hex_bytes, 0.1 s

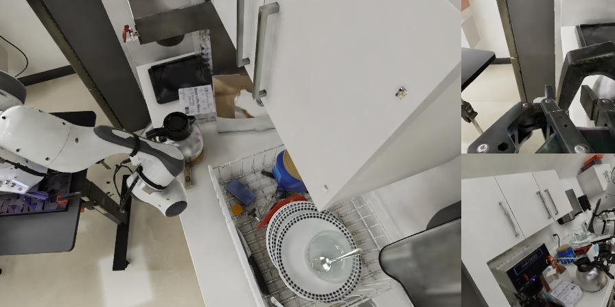R -303 949 527, -42 35 84, 90 9 42, 36. Camera 1071, -1 89 45, 100 1 0

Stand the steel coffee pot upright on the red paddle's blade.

80F7FB7698028057F88D3
